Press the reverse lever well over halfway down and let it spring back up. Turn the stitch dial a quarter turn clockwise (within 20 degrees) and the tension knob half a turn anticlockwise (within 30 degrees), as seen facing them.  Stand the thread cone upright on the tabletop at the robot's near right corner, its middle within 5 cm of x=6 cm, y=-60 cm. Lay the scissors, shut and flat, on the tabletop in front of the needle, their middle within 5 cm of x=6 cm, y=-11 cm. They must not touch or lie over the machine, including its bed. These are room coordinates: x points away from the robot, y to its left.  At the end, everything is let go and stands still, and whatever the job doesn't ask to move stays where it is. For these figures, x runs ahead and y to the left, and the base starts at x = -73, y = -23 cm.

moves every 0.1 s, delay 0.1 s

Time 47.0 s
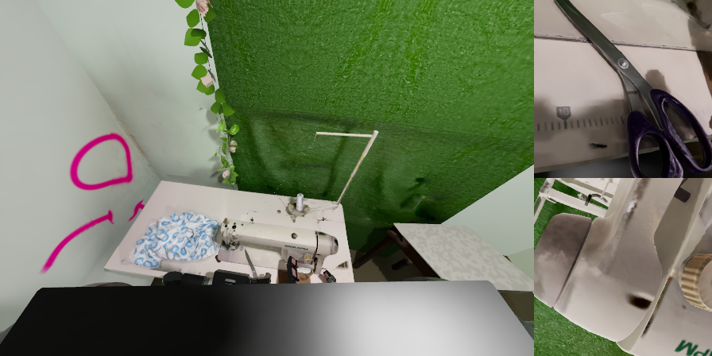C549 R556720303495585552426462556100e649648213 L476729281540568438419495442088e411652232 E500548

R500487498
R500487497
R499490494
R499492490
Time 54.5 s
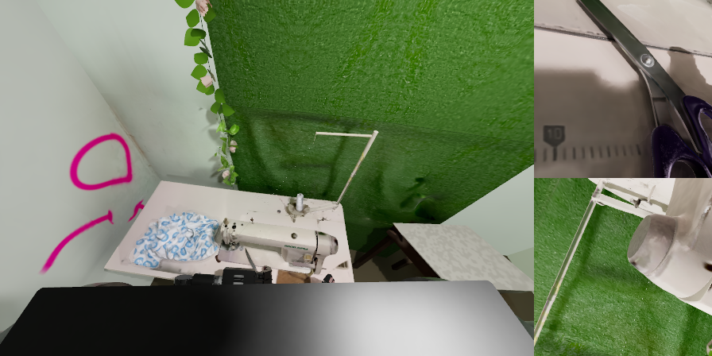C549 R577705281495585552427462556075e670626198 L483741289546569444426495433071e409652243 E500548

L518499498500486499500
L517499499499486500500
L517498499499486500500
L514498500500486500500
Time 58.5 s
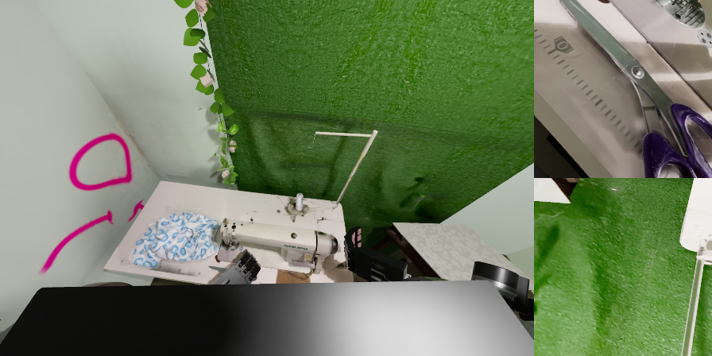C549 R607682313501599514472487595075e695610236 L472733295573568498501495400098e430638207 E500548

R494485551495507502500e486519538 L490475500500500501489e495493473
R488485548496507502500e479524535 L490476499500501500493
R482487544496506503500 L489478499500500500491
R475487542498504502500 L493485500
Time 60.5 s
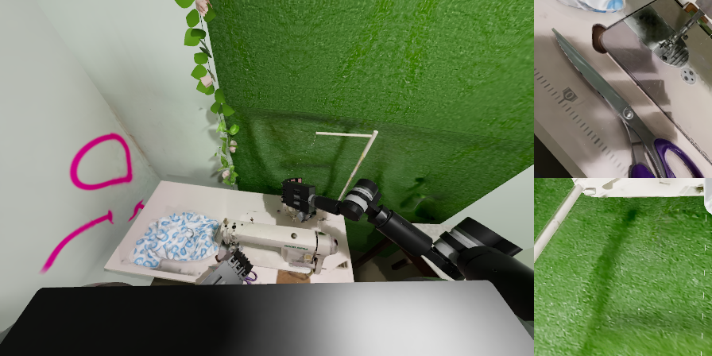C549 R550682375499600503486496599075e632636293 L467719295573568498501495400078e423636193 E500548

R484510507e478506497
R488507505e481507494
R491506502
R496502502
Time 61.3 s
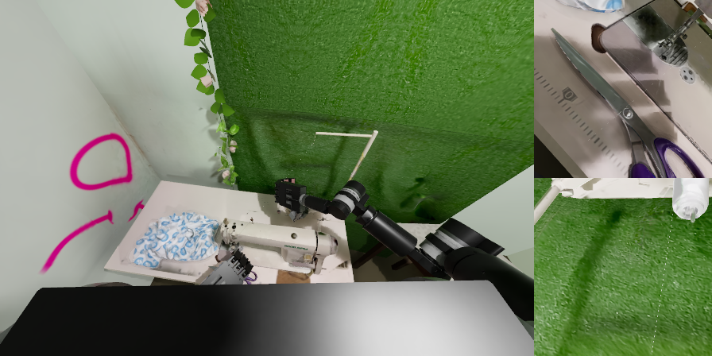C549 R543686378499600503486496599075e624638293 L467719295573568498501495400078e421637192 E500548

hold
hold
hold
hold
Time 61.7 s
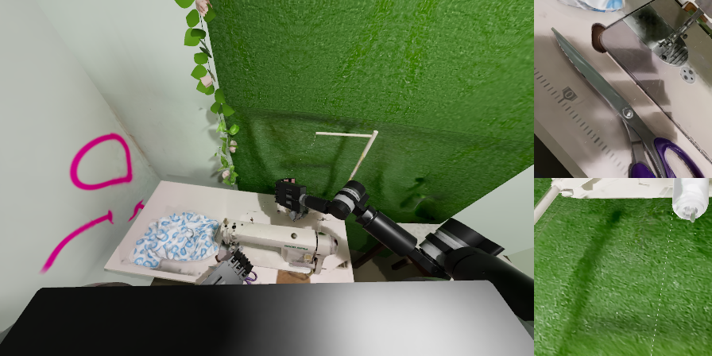C549 R543686378499600503486496599075e624638293 L467719295573568497501495400078e421637192 E500548

hold
R501501506
R501502511
R503503519
R504503525
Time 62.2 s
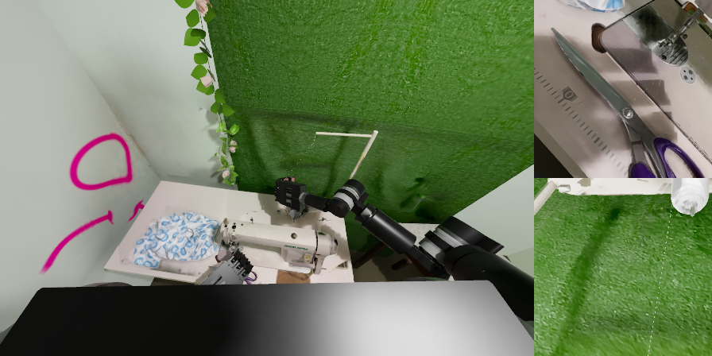C549 R544687382499600503486496599075e624636294 L467719295573568497501495400079e421637192 E500548

R504504526e488496506
R504506524e486499502
R502511517499502501500
R502512515
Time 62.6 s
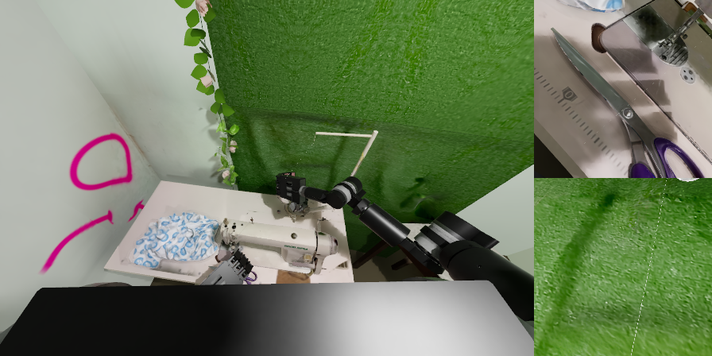C549 R545689392499600504486496599075e620635297 L467719295573568497501495400079e421637192 E500548

R501516510
R502519507e488505494
R501522503e486508490
R500525498
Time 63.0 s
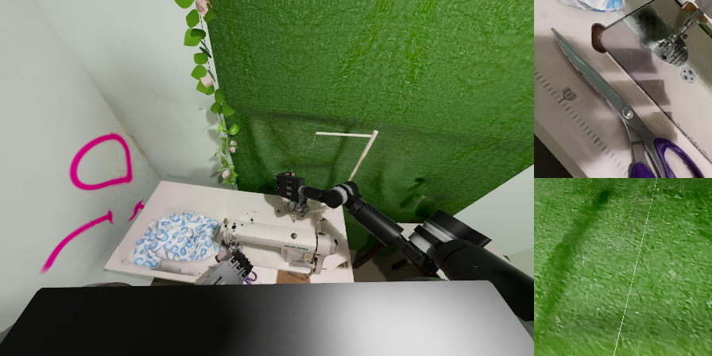C549 R546696397499600504486496599075e616635297 L467719295573568498501495400079e421637192 E500548

R500523498
R500522499
R500519499e487506490
R500516498e485508488
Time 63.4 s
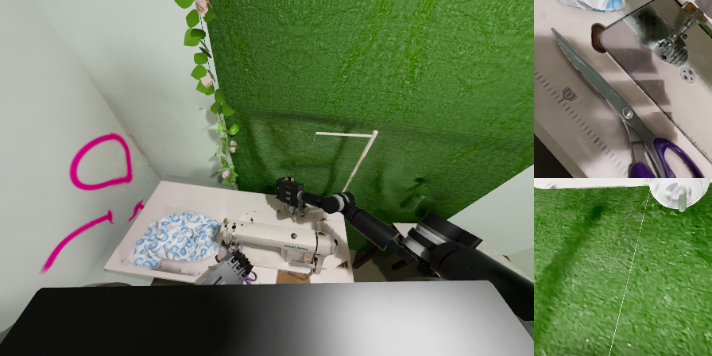C549 R546706397499600504486496599075e613636295 L467719295573568498501495400079e421637192 E500548

R499516495
R500513497
R500511498
R500509499e488504492
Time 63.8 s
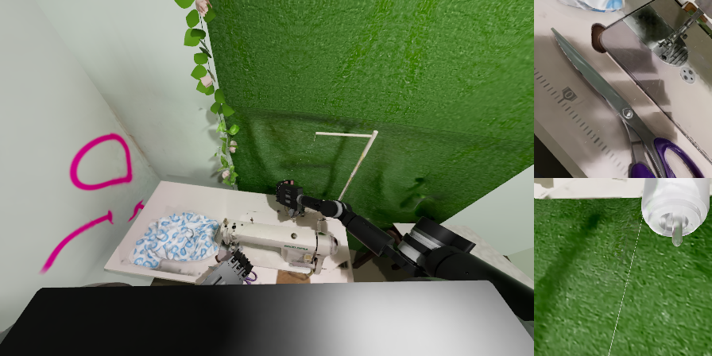C549 R546711396499600504487496599075e609638292 L467719295573568498501495400079e421637192 E500548

R500506499e487504491
R499506497
R499503499
hold
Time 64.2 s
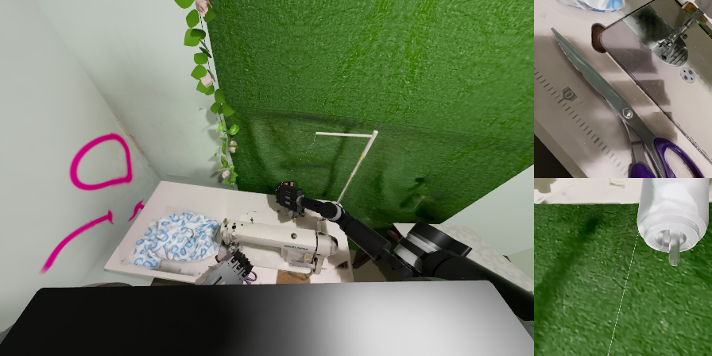C549 R546714395499600504487496599075e606639290 L467719295573568498501495400079e421637192 E500548

hold
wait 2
R500499501500500500490
R500499502500500500490
R500499503500500500494
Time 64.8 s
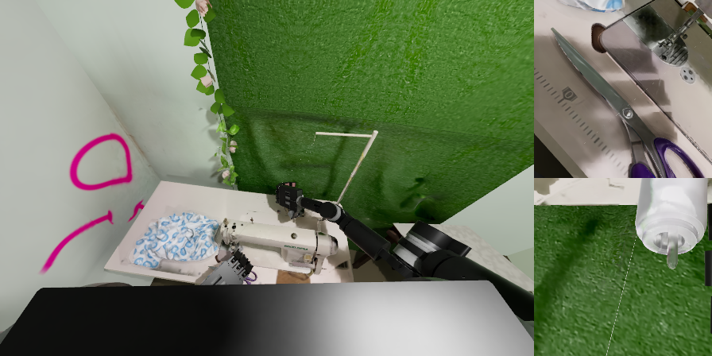C549 R546714396499600503487496599064e605639290 L467719295573568498501495400079e421637192 E500548

R500500503500500500492
R500500502500500500494
R499499502500500500491e493500497
R500499502500500500493e493501497
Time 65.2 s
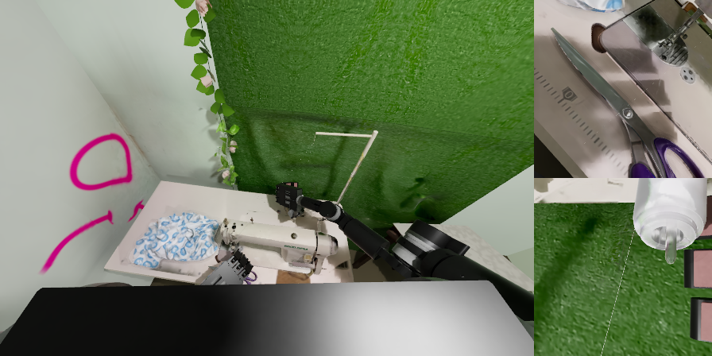C549 R546714397499600504487496599048e604639291 L467719295573568498501495400079e421637192 E500548

R499500500499500501491
R500500500500500500492
R500499500500500500492
R500499500500500500492
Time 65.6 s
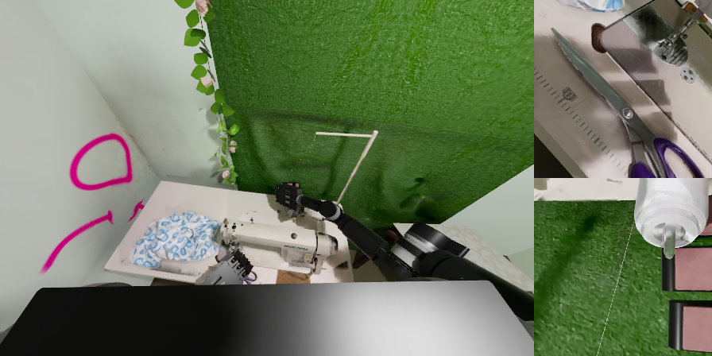C549 R546714397499600503487496599032e603639290 L467719295573568498501495400079e421637192 E500548

R500499500500500500492
hold
hold
hold
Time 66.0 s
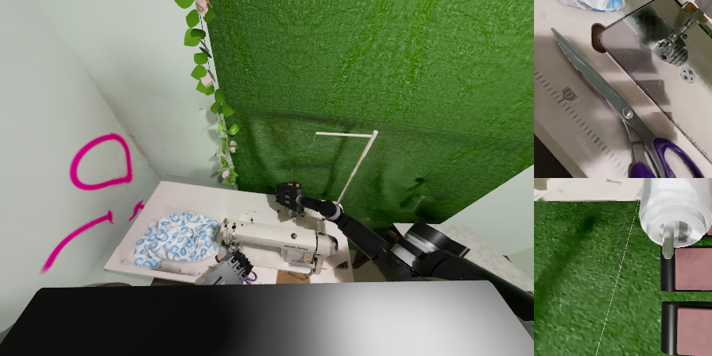C549 R546714397499600503487497599024e603639290 L467719295573568498501495400079e421637192 E500548

hold
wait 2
R500496500
R500492501
R501484502
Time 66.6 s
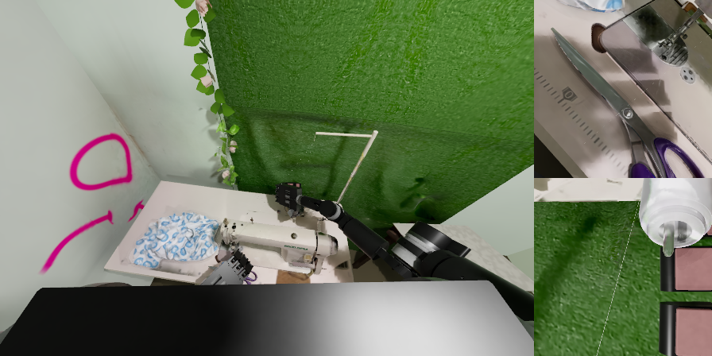C549 R546713397498600503487497599024e604639290 L467719295573568498501495400079e421637192 E500548

R500478502
R501471503
R501466503
R501463504
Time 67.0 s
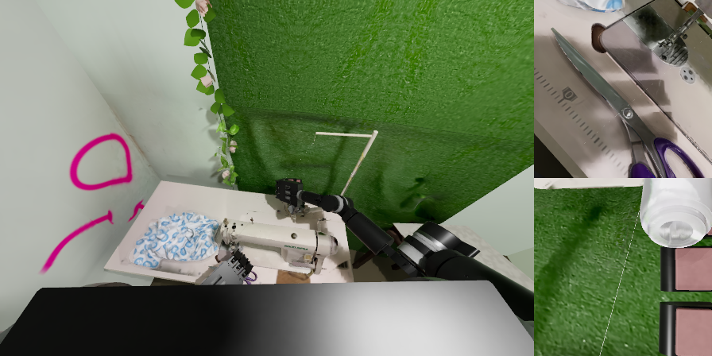C549 R546703397498600503487497599024e608639291 L467719295573568498501495400079e421637192 E500548

R500462504
R500462504
R500462503
R500462503
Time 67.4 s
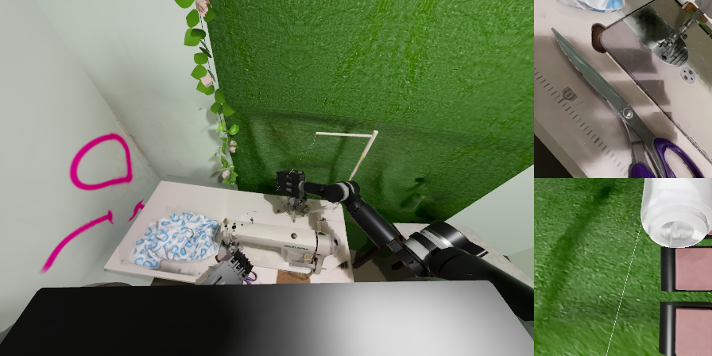C549 R545686398499600503487497599024e611637294 L467719295573568498501495400079e421637192 E500548

R500462503
R506467497
R513472492
R527486480
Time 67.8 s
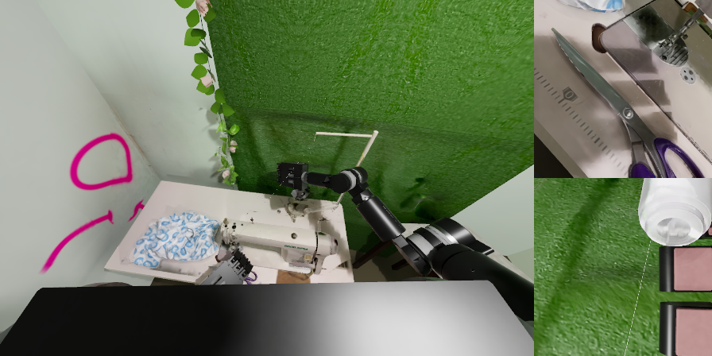C549 R547673397499600503487497599024e614636295 L467719295573568498501495400079e421637192 E500548

R538496469
R545502463
R546503462
R546504462
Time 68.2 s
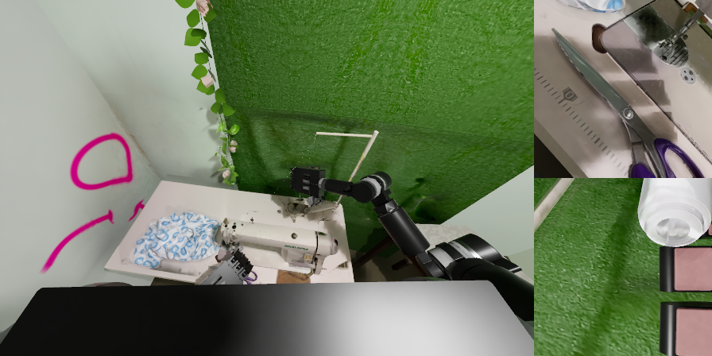C549 R563671384498600503486496599024e628640285 L467719295573568497501495400079e421637192 E500548

R546504461e549504464
R543505459501500500500e549501461
R540506457
R535507453502501499500
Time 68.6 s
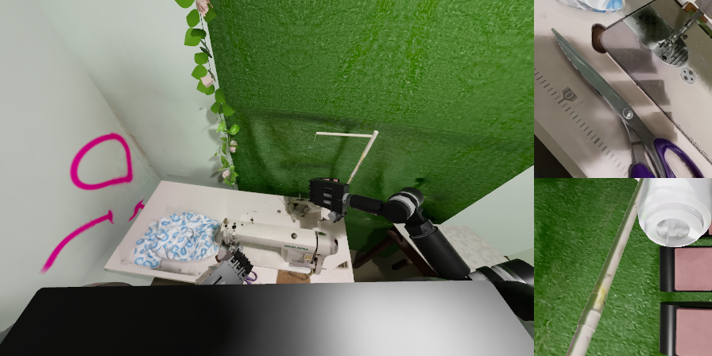C549 R581672368498600504486495599024e648642269 L467719295573568497501495400079e421637192 E500548

R531507451503501500500
R525508448504500500500
R522509445504500499500
R516511443503500499500e531482444
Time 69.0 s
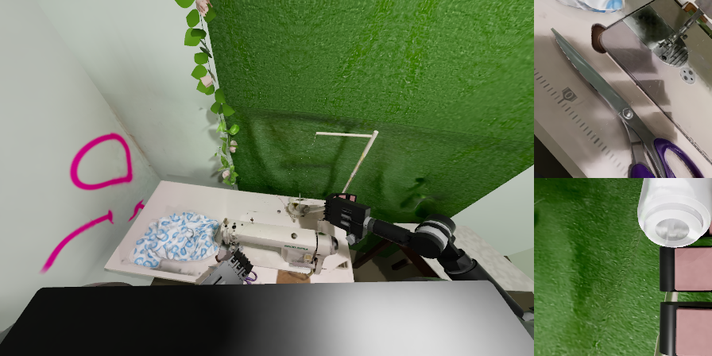C549 R593675347498599510487490599024e663640246 L467719295573568497501495400079e421637192 E500548

R512512444503500500500e526479446
R506512445
R502514444501500500500
R497514446
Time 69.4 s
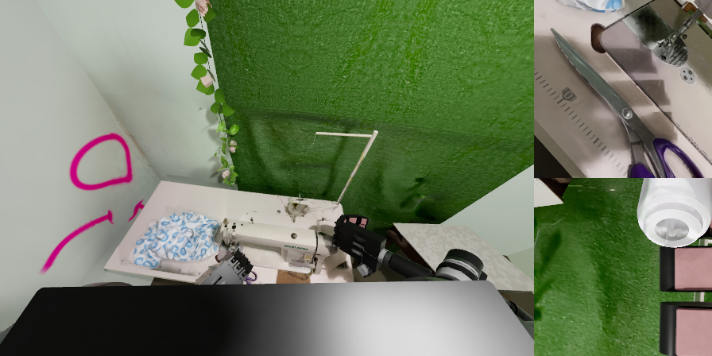C549 R598679324498599515487485598024e672633223 L467719295573568497501495400079e421637192 E500548

R494515446
R490517452
R488520456
R486526465
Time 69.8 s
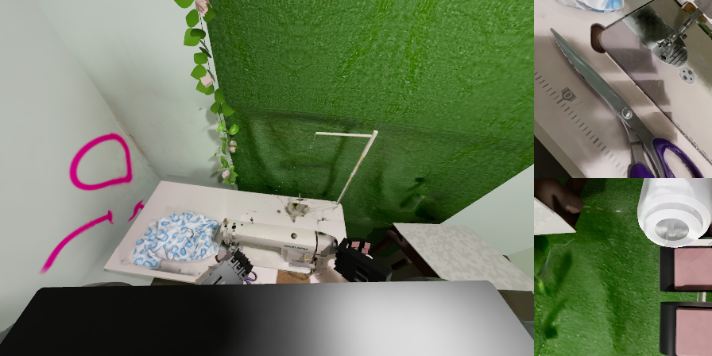C549 R595686303498599516487484598024e670628204 L467719296573568497501495400079e421637192 E500548

R485531473
R483535482
R482537487
R482537491
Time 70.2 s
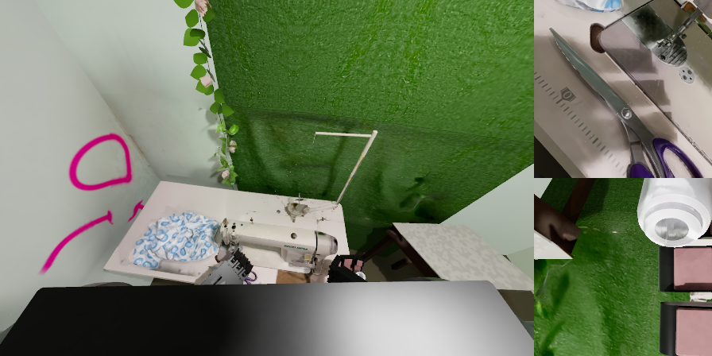C549 R589699293498599515487485598024e663629196 L467719296573568497501495400079e421637192 E500548

R483537493
R487532495
R491526496
R495519498
